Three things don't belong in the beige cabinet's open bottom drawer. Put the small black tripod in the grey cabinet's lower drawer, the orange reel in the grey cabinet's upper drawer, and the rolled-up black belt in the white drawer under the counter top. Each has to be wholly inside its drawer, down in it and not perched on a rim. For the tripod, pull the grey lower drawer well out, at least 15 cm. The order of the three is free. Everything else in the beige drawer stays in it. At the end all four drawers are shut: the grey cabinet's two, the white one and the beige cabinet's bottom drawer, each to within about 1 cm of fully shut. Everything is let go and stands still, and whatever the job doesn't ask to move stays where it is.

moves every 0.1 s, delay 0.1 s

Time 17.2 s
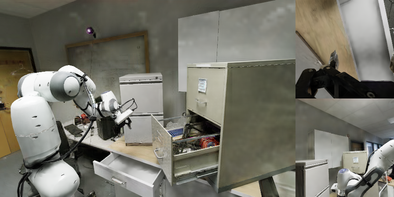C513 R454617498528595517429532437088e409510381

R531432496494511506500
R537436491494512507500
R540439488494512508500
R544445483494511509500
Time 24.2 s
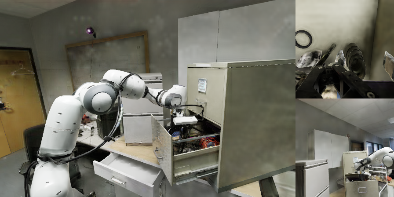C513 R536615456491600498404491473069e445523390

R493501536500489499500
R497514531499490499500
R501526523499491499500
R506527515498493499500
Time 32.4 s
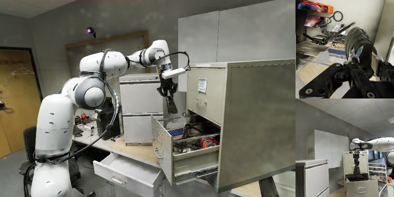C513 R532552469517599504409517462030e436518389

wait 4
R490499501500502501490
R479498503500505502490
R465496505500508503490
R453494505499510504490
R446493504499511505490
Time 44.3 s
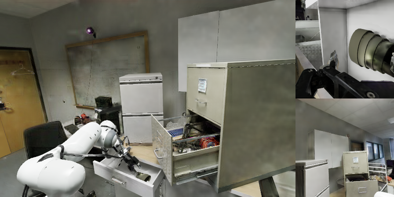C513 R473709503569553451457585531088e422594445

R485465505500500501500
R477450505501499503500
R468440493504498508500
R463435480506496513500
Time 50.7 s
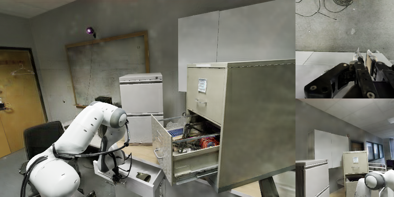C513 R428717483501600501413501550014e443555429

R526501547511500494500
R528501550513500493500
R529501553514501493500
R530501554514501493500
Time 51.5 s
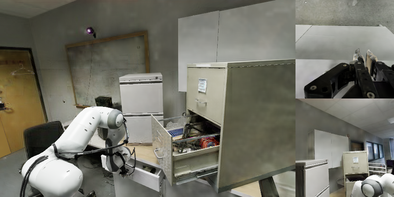C513 R442718506513597520414501550014e436563436

R526499552513500494500
R524499548512500494500e471527518
R521499543511499495500e472526516
R515498534509499496500
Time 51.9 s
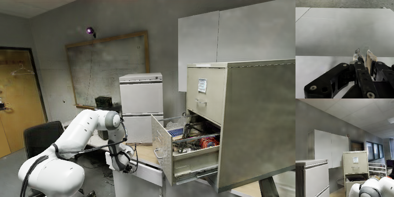C513 R448719516518594528414501551014e431568440

R511497528507499498500
R508497524506499499500
R507496521504499501500
R506496519504499501500e513506498
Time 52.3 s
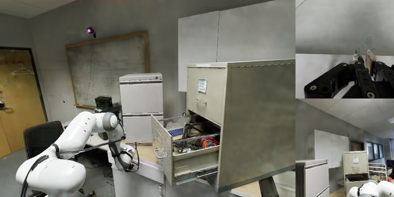C513 R451719522521592532414502551014e427572442

R505495516503500501500
R506495515
R506494516
R505494514
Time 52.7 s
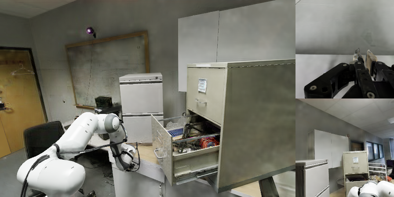C513 R453719525521592533414501551014e430574441

R506494515
R506494516
R506494515
R505494513
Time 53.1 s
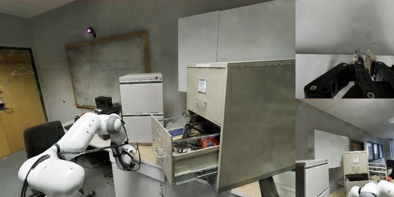C513 R454719526521592533414502551014e432574441

R503494511
R503494510
R502494509
R502495508
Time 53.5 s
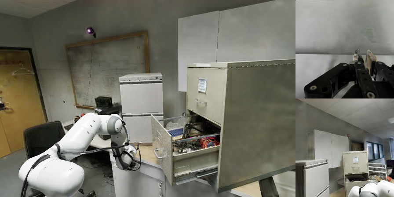C513 R454719527521592533414501551014e433575441

R501495507
R501495506
R500496504
R500496503
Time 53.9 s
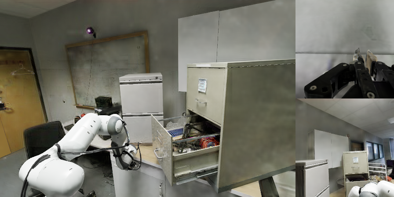C513 R455719528521592534414501551014e433575440

R499497502
R499497502
R495494494499499501500
R490492485498499502500
R483485473496500503500
R477479461494500504500
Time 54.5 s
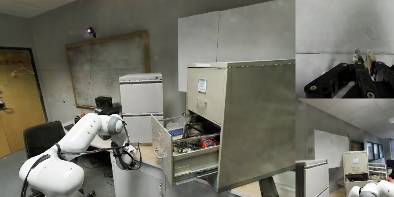C513 R454719529521592534414501551014e434574440

R478481460494500504500
R479465456494500503518
R481451454495500502518
R481435453495500502532
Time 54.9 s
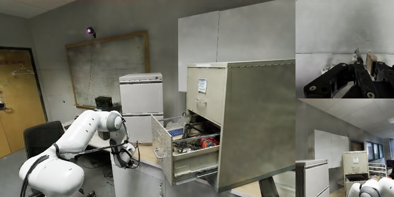C513 R450712525518592533413499550021e433566438

R481425452495501501522
R485443455495501501531
R484443452494501500521
R483443450494501500517
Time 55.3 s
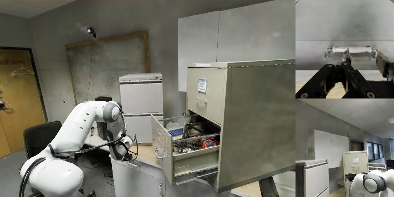C513 R448693522518592534413498550051e433550430

R481437450494501501526
R482432450495500500517
R485441451495500500523
R487453453495500499514
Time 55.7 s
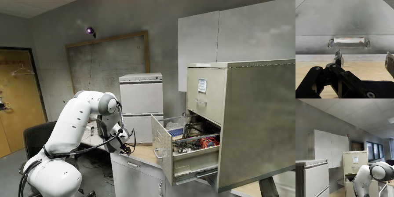C513 R444674518517593533414498550079e433536420

R489474458495500500505
R490491464495500500500
R492501469496501500500
R493506473496501500500
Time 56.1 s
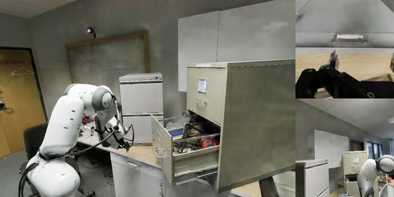C513 R443664513517593532413499550088e430527411

R493506476497501500500
R494505478497501500500
R495503481
R498500487
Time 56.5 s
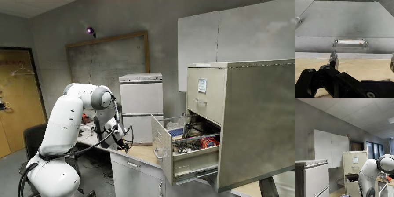C513 R442665509517594530413499549088e430526410

R500499493
R501499497
hold
R500501502
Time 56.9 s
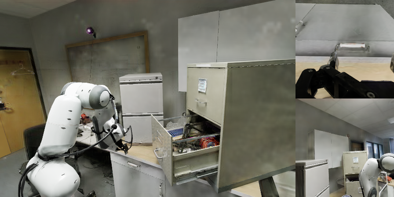C513 R441665506517594529414500550088e429525408

R500501503
R499501503
R499501503
R499501503
R500501503
R500501503
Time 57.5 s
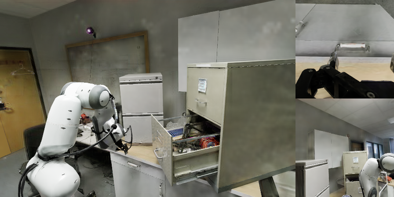C513 R441665506517594529414500551088e429525408

R501501503
R501501503
R501501502
R500502502
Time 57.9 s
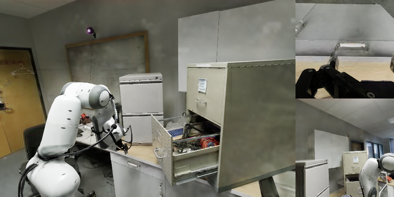C513 R441665506518594529414500551088e429525408

R500502501
R500502501
R500502501
R500502501e502502501
R501501501e501501501
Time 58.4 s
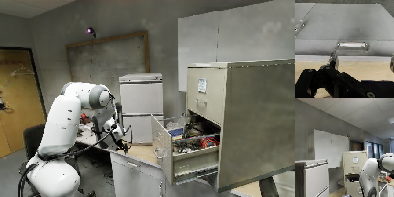C513 R441665506518594529414500550088e429525409

R503500502500502501500e501501501
R505499503500503501500e500501501
R507498503499504502500e500500501
R508498504499505503500e499500501
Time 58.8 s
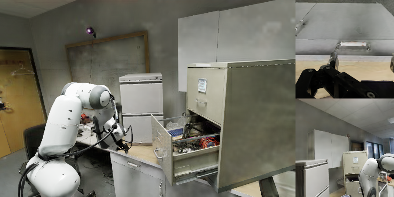C513 R443665507518594529414500552088e429525409

R509497504499505503500e498500501
R511497505499505503500e498500501
R512497505498506504500e498500502
R513496505498507505500e497500502
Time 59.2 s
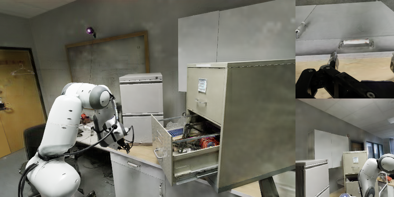C513 R446664508517594528418498557088e429525409

R514496506498507505500e497501502
R515496506499507505500e497501502
R515496505499508506500e497501503
R516496505499508507500e497501503
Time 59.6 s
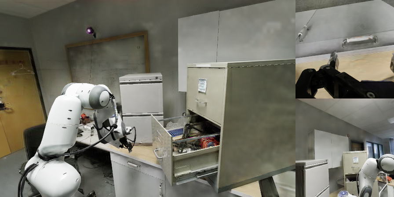C513 R450663510515595526423495564088e428526410

R516495505500508508500e497501503
R515495506500508508500e496501503
R515495505501509509500e496501503
R514495505501509509500e496501503
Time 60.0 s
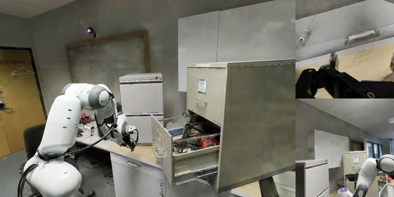C513 R455661512511596525431490571088e428526411

R513494506502509510500e496501503
R512494506503508511500e496501503
R511493507504508511500e496501503
R510493508505508512500e497501503
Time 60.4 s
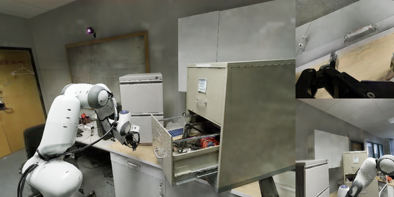C513 R459660513504596526440481578088e426526411

R508492509506509512500e497501503
R507491511508509512500e497502504
R507490512509508512500e496502504
R506489513510508512500e496502504
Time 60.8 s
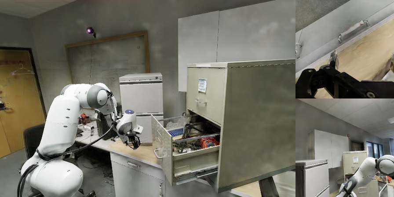C513 R462657516496595532451470582088e425526412

R506488515511508511500e496502504
R506487517512508511500e497502504
R505486518514508510500e497502504
R506485519515508509500e497502504
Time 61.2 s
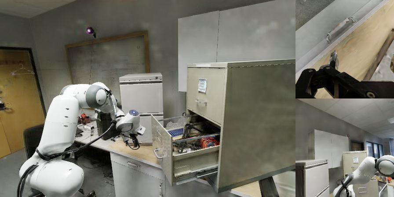C513 R462653521488590543463456582088e424526413

R507484520515509508500e497502504
R507483521515509508500e497502504
R508482522516509507500e498502503
R509481522517509506500e498502503
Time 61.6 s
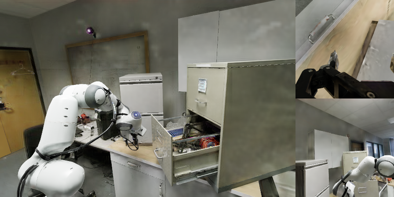C513 R463648527485581556475442577088e423527414

R511480522517509505500e498502503
R512479521516510504500e497502503
R513479521516510503500e497502503
R514479520516510502500e497502503
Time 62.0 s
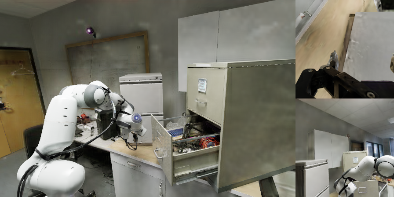C513 R464641534485570570486428568088e422527415

R515479519515510502500e498502503
R516480517514510501500e498502503
R517481516513511501500e498502503
R517482514513511500500e498502503
